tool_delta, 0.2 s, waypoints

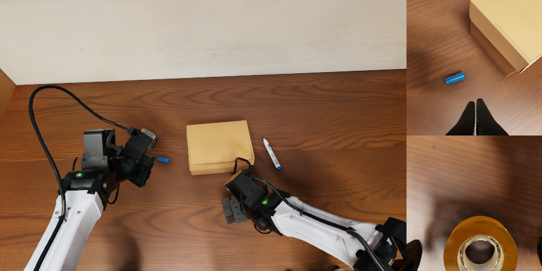R 103 774 203, -10 94 32, 95 0 31, 92. L -157 634 287, 40 74 54, 83 -4 -56, 0. Camera 792, -2 87 49, 100 2 0

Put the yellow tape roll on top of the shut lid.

R499499501500500500501 L510498495501503500500
